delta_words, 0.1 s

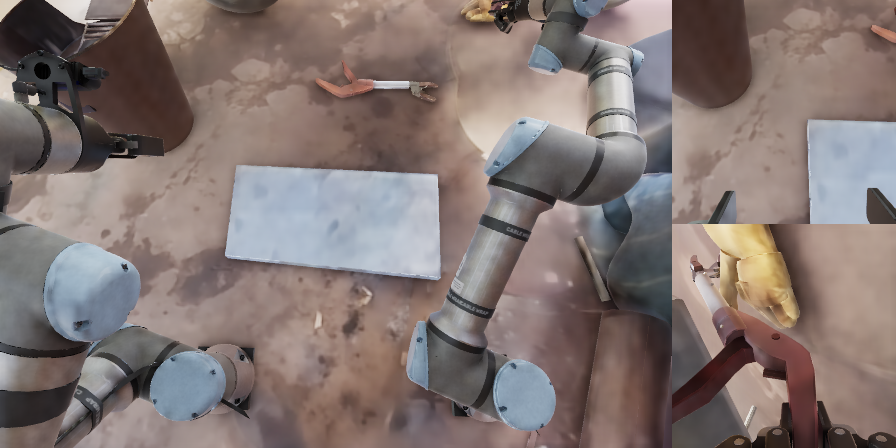R 453 756 933, -30 65 70, -26 65 -71, 19. L -339 501 312, 0 88 48, 100 1 -1, 88. Camera 920, -1 94 34, 100 1 0

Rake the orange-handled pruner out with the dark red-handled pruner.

R left 20 up 35 near 22 tipnear 6 tipleft 2 close 19
